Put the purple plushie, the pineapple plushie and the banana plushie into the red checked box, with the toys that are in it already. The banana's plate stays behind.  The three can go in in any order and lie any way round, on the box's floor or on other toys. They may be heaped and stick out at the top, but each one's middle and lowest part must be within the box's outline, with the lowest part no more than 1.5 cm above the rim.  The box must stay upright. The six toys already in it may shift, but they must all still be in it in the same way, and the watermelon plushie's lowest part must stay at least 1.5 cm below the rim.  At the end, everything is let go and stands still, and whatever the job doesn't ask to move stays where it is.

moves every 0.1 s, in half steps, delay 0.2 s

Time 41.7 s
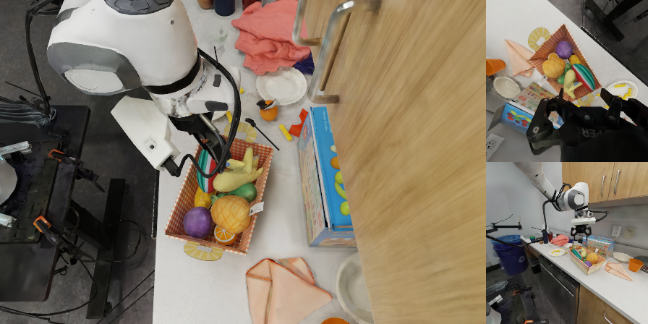C563 R489648329513599502437506578088e365549331

done
